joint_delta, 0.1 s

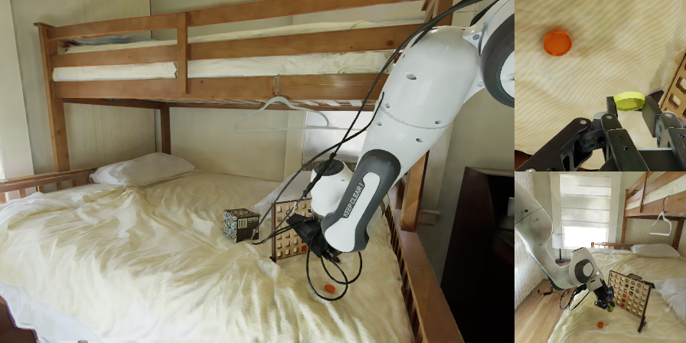R joints 61 37 -59 -137 5 167 110, 549 -89 194, 20 -47 -86, 94 -17 31, 30. Camera 164 592 594, 71 -67 -20, -68 -73 4

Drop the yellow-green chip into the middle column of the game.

R505432469499552480554470
